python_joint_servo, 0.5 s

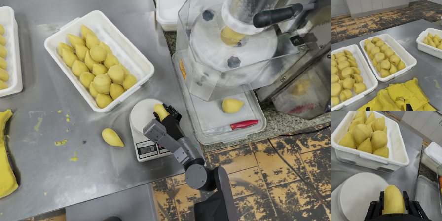R joints -49 29 29 -117 7 -1 24, 362 -359 121, 89 22 -39, 38 -83 42, 35. L joints 25 41 -57 -120 -17 55 -67, 366 432 293, 77 -29 -56, -37 -93 -3, 70. Camera 127 -323 775, 34 -7 -94, -22 -98 0
right.servo_j([-0.853, 0.514, 0.508, -2.039, 0.128, -0.017, 0.414])
right.gripper.move(0.035)
left.servo_j([0.443, 0.713, -0.996, -2.101, -0.288, 0.963, -1.165])
left.gripper.move(0.070)

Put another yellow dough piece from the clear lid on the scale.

right.servo_j([-0.752, 0.507, 0.331, -2.031, 0.033, 0.040, 0.325])
right.gripper.move(0.033)
